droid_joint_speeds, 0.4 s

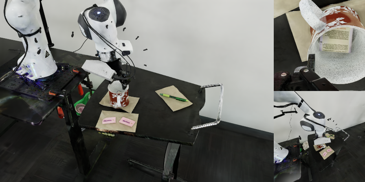R joints 29 12 -41 -137 32 142 -116, 486 -83 109, 5 20 -98, -97 23 0, 69. Camera 837 -791 705, -27 73 -63, 94 35 0

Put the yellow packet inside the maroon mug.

[0.15, -0.21, -0.12, -0.03, -0.48, -0.03, 0.43, 0.12]
